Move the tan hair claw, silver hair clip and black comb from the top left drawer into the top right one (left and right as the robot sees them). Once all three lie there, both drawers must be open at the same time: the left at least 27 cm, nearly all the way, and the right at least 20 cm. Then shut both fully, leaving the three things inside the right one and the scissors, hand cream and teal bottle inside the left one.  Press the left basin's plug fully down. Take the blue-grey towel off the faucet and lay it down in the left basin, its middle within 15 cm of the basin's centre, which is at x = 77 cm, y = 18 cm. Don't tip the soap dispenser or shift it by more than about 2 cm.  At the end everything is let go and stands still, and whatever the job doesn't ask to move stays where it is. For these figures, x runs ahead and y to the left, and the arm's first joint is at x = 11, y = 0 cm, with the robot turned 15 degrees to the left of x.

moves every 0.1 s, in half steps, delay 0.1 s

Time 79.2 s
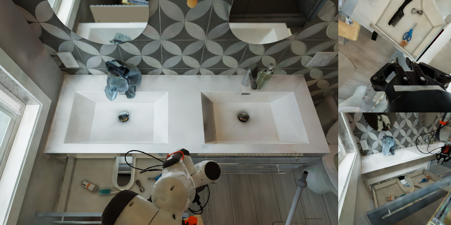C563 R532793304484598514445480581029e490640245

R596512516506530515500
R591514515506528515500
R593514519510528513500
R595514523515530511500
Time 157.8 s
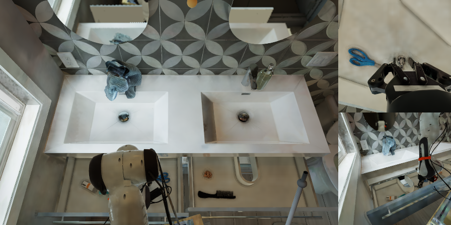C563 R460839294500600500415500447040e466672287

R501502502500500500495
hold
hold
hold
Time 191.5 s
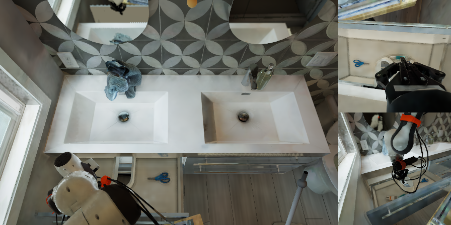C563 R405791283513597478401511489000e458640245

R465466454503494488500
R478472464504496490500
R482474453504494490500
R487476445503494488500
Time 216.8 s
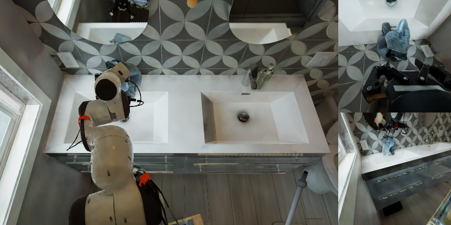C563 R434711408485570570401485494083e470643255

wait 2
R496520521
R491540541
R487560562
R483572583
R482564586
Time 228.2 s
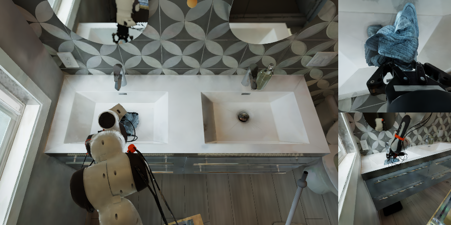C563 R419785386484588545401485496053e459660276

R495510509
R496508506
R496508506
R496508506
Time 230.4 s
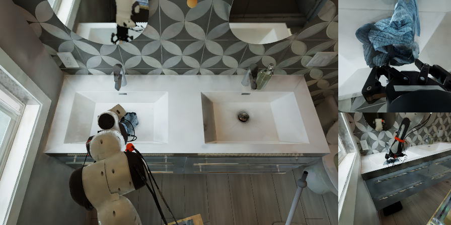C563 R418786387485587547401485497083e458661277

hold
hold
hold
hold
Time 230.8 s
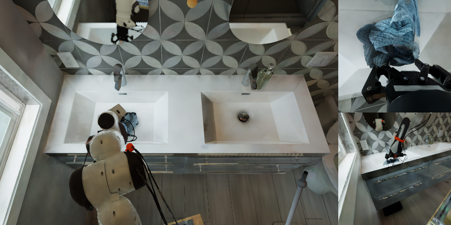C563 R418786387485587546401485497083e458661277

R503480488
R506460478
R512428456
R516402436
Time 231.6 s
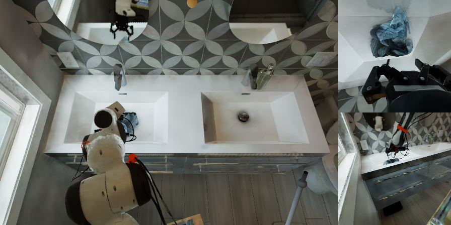C563 R421765379485587547401484497083e463648261

R529378405
R530380407
R523418427
R517454449
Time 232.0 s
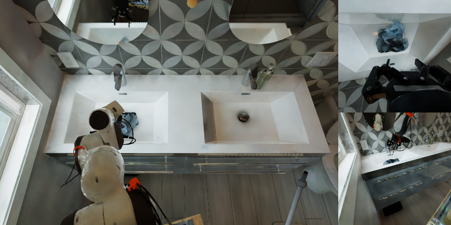C563 R424746369485587546401484498083e467639245

R511488469
R506506484
R503512492
R501508497
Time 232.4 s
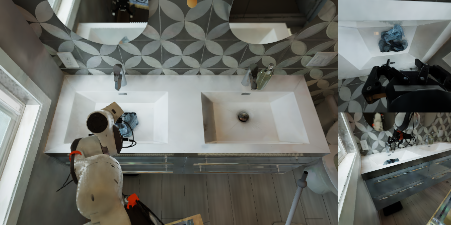C563 R426744365486588546401485498083e467637238

hold
hold
R497498503
R497498503
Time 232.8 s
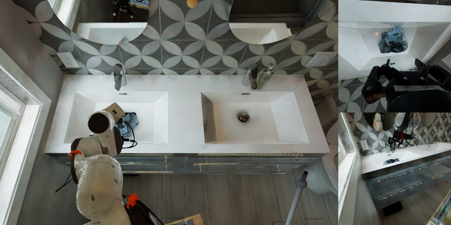C563 R426745365485588545401485497083e467637238

hold
hold
hold
hold
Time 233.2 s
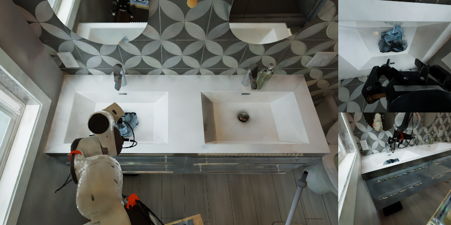C563 R425745365485587546401485497083e467637238

hold
hold
hold
hold
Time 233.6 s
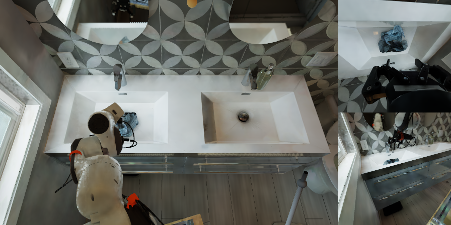C563 R425744365485587546401485497083e467637238

hold
hold
hold
hold
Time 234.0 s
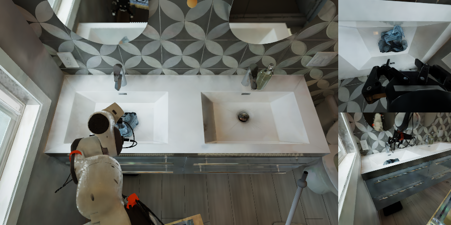C563 R425744365485587546401485497083e467637238

hold
hold
hold
hold
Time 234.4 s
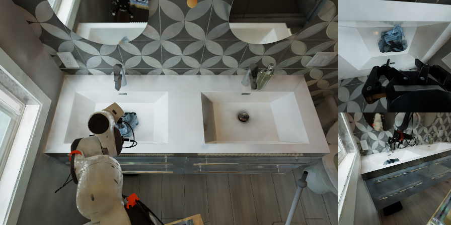C563 R425744365485587546401485497083e467637238

done
